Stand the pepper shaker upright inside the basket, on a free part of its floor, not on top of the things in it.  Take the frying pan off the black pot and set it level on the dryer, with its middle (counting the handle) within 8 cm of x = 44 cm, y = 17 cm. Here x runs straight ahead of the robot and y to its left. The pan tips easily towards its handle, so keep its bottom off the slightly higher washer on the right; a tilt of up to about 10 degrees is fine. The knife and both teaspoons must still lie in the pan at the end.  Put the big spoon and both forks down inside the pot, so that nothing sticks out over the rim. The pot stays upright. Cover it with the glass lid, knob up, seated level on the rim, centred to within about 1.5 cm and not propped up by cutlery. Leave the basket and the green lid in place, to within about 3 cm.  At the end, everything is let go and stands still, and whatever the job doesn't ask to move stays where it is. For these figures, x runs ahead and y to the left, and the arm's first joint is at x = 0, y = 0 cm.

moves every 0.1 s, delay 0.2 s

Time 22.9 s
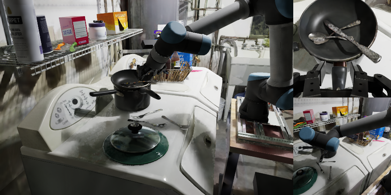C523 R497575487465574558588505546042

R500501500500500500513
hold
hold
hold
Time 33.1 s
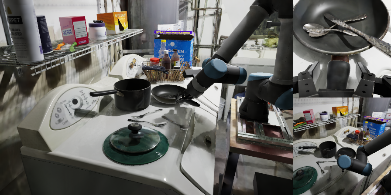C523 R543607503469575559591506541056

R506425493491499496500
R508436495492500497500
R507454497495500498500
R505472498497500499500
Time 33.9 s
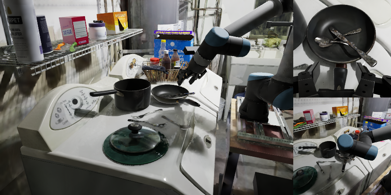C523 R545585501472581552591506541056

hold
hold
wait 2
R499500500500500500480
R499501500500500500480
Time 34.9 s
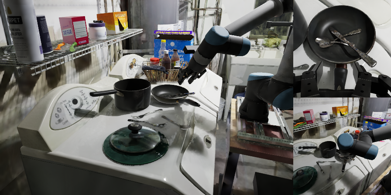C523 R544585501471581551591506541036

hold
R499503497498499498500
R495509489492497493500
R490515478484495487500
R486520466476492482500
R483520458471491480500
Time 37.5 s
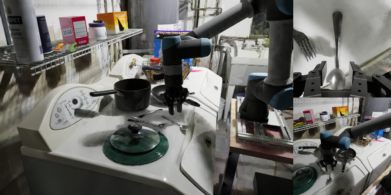C523 R530606463510598486581500559036

hold
hold
hold
hold
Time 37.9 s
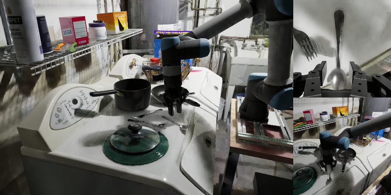C523 R530606463510599486581500559036

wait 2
R501511499
R503530496500499500500
R504541495
R504537495
R504527497
R503516498
R502509499
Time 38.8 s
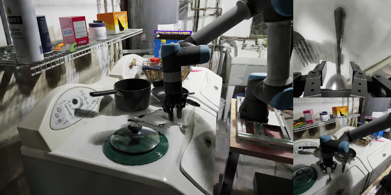C523 R530614462510599486580500559036

R502505500
R502503500
R502502500
hold
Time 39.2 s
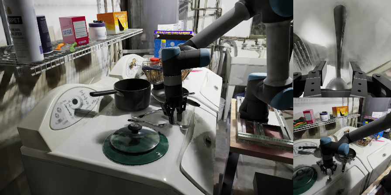C523 R531616462510599486580500559036

hold
hold
R499500500500499500464
R499500500499499500464
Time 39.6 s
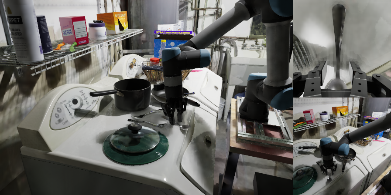C523 R531617462511599486580500560036

R499500500500499500464
hold
R499500500500500500472
R499499500500500500487
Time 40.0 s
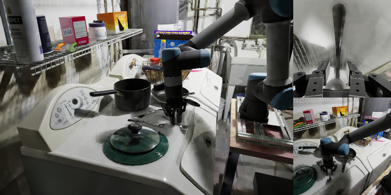C523 R531617462511598486580500560013

R499499500500500500494
R499499500500500500494
R494489504501503501494
R480463516505509501494
R466427531509517502494
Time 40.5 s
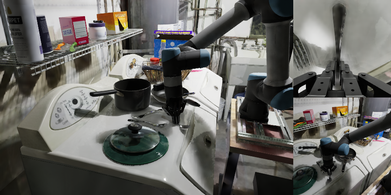C523 R531617462511598486580500560007

R458393545513523503494
R466406540512520503494
R471399543512521504494
R481414536510517504494
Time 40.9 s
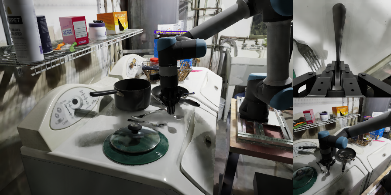C523 R523600469508599493587496549007

R488436527507513503494
R493457518505508502494
R497475510503505501494
R499486506
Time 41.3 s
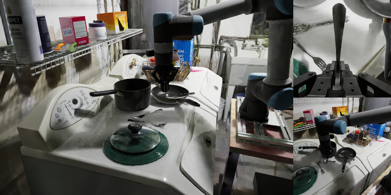C523 R518582477506600499593495537007

R500492503
R500495502
R500497501
R500498501
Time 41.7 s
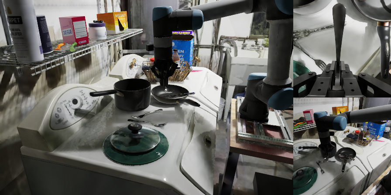C523 R518579478506600501594495534007

hold
hold
hold
R491501506501503500494
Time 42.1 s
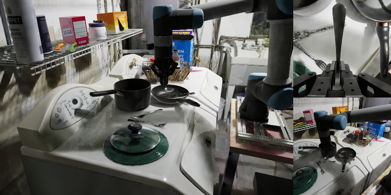C523 R518578478505600501594495534007

R468501524507512501494
R438501548513524502494
R411503574520535504494
R423504565518531503494
R416506577520535504494
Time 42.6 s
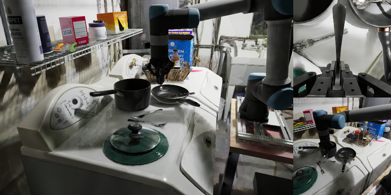C523 R509577485504600507597495522007

R420508578520534505494
R432509570518530504494
R451508552513521503494
R470507533508513502494
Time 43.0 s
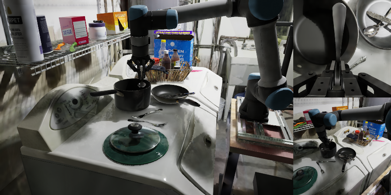C523 R489578503504597523600497492007

R484506517504507501494
R492505508502503500494
R496504503
R498504501
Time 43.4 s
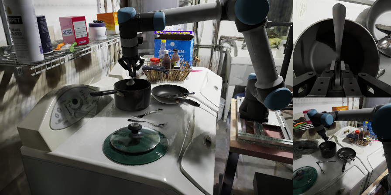C523 R482579511505596528598501481007

R499504500
R500503500
R500502500
hold
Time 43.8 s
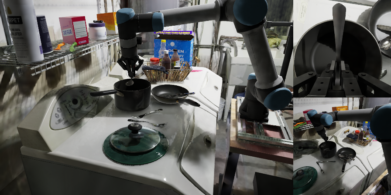C523 R481580512506596529598500481007

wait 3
R499518500
R498560503
R501599505
R505610506
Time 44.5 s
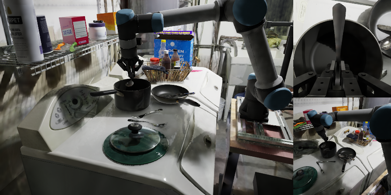C523 R481582512506596529598500481007

R506589504
R506560503
R505533501
R503517501
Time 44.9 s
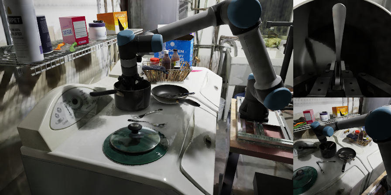C523 R481605513505596529598500481007

R502509500
R501505500
hold
hold
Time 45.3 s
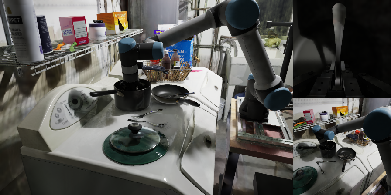C523 R482610513505596529598500481007

R500498500
R500497500
R500498500
R500498500
R500498500
R500498500
R499498500
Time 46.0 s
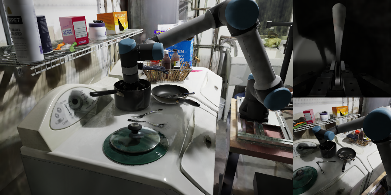C523 R482610513506596529598500481007

R499498500
R499497500500500501520
R499497500500500501520
R499497500500500500520
R500498500500500500520
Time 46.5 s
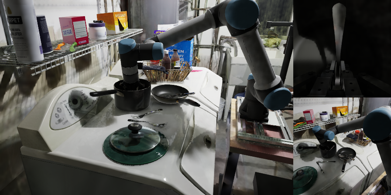C523 R482610513506596529598500481009

R500498500500500500515
hold
hold
hold
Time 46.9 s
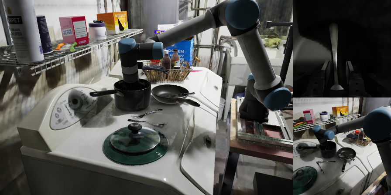C523 R482609513506596529598500481026

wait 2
R500494497500502501500
R501477489499507503500
R504453478497513506500
R509425466496520510500
R517401455494526513500
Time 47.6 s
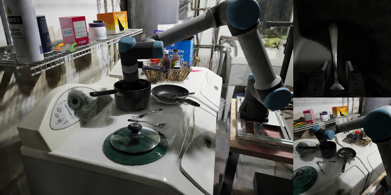C523 R482606512505596528598501478026

R526383447493531514500
R523406457494525511500
R530403457493526511500
R534407459493525510500
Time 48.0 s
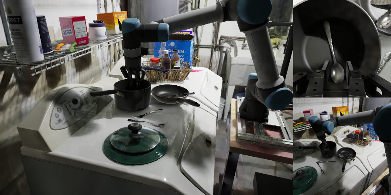C523 R486582502501597523590509457026

R536412462493524509500
R532428468494519507500
R524451478496513505500
R515471486498508503500
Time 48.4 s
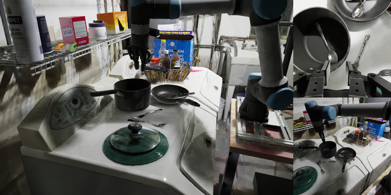C523 R493561493497598518578513439026

R508485492499504501500
R504493495
R502497497
R501499498
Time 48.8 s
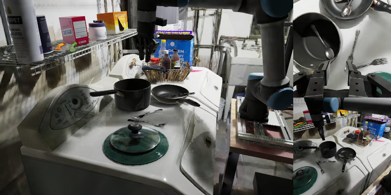C523 R497554490496599516574514434026

hold
hold
R499507498
R496523497499502501500
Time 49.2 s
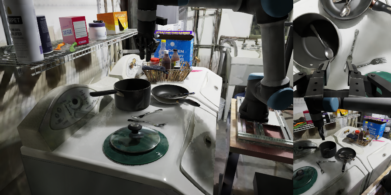C523 R497553489496599516574514434026

R494548494499505502500
R493575492498507503500
R496600490498510504500
R503616489497511504500
R511623489497512504500
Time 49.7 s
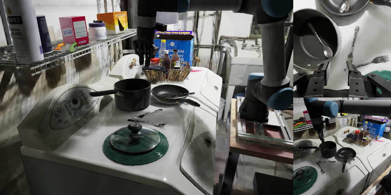C523 R496568487494599515569515430026

R519619490497512504500
R523605492498511504500
R522582494498508503500
R516556496499505502500
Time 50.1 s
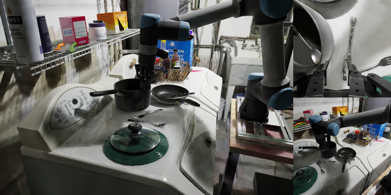C523 R499595485491599513562516423026

R511535498499503500500
R507520499
R504513500
R503509501
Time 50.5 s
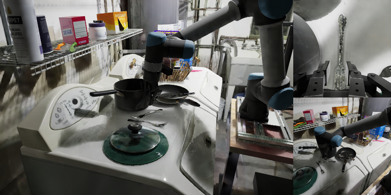C523 R501604484490599513559516421026

R502507501
R501506501
R501504501
R500502501
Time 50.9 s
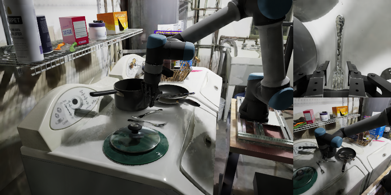C523 R502605484491599512559515421026

hold
hold
hold
hold
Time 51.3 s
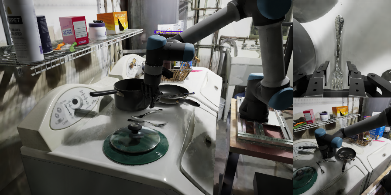C523 R502606484491599512559515420026

hold
R499509501
R497529502
R497539502500501501500
R498536502
R499526501
R500516501
R500508501
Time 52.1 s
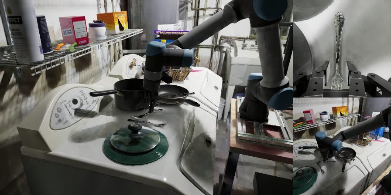C523 R501614484491599512558516420026

R500505501
R500503500
R501502500
hold
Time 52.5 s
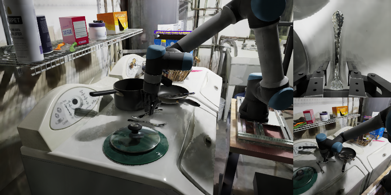C523 R501616484490599512558516420026

hold
R500500500500500500474
R500500500500500500474
R500499500500500500474
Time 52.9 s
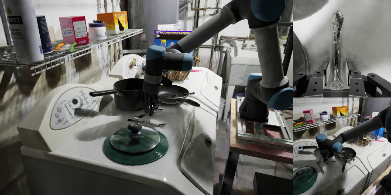C523 R501616485491599513558516420026

hold
R500499500500500500482
R500499500500500500494
R500499500500500500494
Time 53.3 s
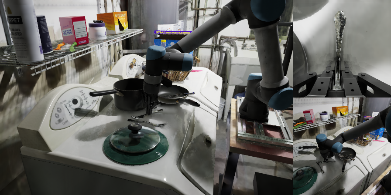C523 R501616485491599513558516420006

R500497500500498499494
R500491499498494498494
R501481497495488497494
R503469495492481496494
R504456494488474496494
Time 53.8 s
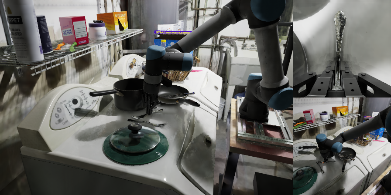C523 R502615484492599511562513422006

R506445492485468497494
R508436491483464498494
R510430490482461501494
R512426490481461503494
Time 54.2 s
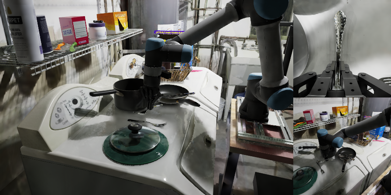C523 R503606483495600500577504436006

R513427490481462505494
R513432491483466506494
R511441492485471506494
R509454494489479506494
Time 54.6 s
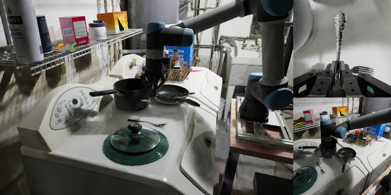C523 R506590481496598483593497463006

R505468496493486504494
R503479498496492503494
R501487499498496502494
R500492499
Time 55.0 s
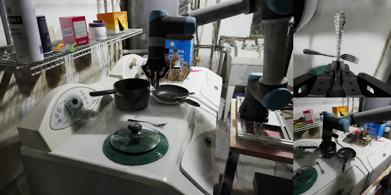C523 R509580479496596474598498480006

R499494500
R499495500
R499496500
R499497500
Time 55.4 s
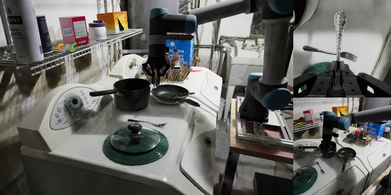C523 R509579479496596473598499481006

hold
hold
hold
R496500503500499500494
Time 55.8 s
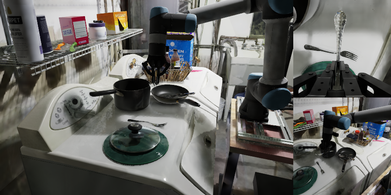C523 R509578479495596473598500481006

R487499513499496499494
R474497527497491499494
R460496544495485498494
R449496560493481498494
R443496573491478498494
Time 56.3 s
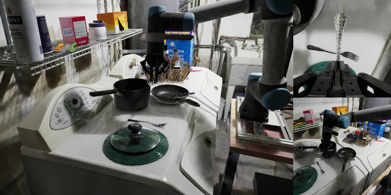C523 R505577483497596471599499486006

R442497580490477499494
R447498581489478500494
R455500574490481501494
R467501559492485501494
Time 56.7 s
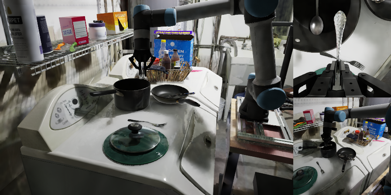C523 R491575500503593465600498504006

R479503540494490501494
R488503524496494500494
R494504512498497500494
R497504506
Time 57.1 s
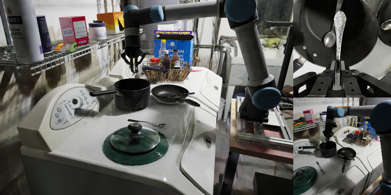C523 R483574514507591459599500517006

R499504502
R499505501
R500504500
R500503500
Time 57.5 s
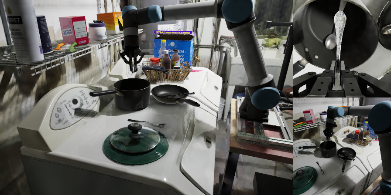C523 R483574515507591459598501517006

R500502500
hold
hold
hold
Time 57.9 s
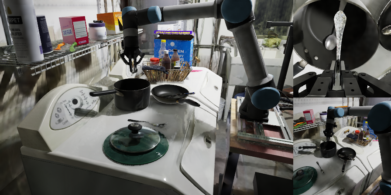C523 R483575515507591458598500517006

hold
R498518500
R495560500
R496599500
R499609499
R501588498
R503559498
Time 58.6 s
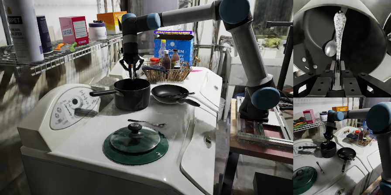C523 R481593516507591459598500517006

R503533498
R502517498
R501508498
R501504498
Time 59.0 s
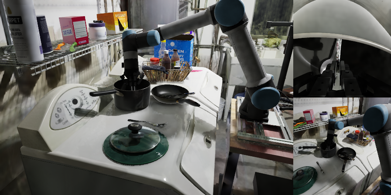C523 R482603515507591459599500517006

R501502498
hold
hold
hold
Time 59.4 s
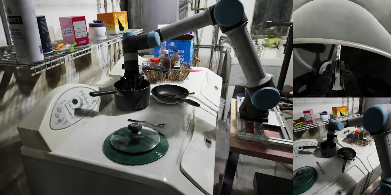C523 R482605515507591459598500517006

R500499500500500500520
R500498501500500500520
R500498501500500500520
R500498501500500500520
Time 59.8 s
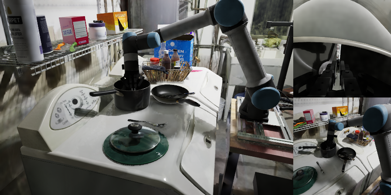C523 R482605515507591459598500517006

R499498501500500500515
R499498501
R499498501
R499498501
